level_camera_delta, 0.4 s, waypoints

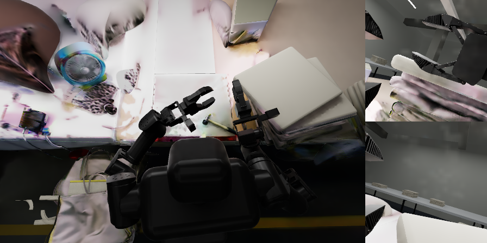R 227 687 433, -19 -8 98, 25 96 13, 65. L 142 765 428, 88 -13 45, 26 94 -23, 65. Camera 1080, 0 94 35, 100 0 0

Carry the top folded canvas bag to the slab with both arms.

R557563469489536531501 L599481539526499530501
